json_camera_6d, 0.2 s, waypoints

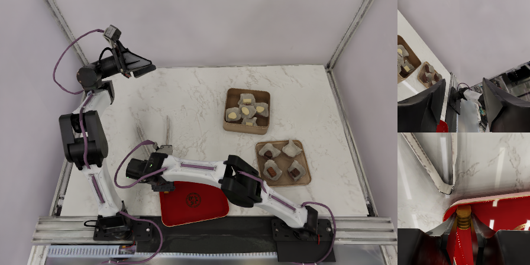R -120 199 982, 3 17 98, 100 -3 -2, 18. L -158 -217 839, 94 -33 -6, -6 0 -100, 51. Camera 969, -3 -49 -87
{"right": {"position": [-0.120, 0.199, 0.982], "rotation": [-0.026, -0.985, 0.171, 0.999, -0.030, -0.023], "gripper": 0.018}, "left": {"position": [-0.158, -0.217, 0.839], "rotation": [-0.325, -0.946, 0.018, -0.061, 0.002, -0.998], "gripper": 0.051}}

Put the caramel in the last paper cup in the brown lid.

{"right": {"position": [-0.126, 0.190, 0.966], "rotation": [-0.019, -0.985, 0.169, 0.999, -0.024, -0.025], "gripper": 0.012}, "left": {"position": [-0.158, -0.217, 0.839], "rotation": [-0.328, -0.945, 0.015, -0.060, 0.005, -0.998], "gripper": 0.052}}
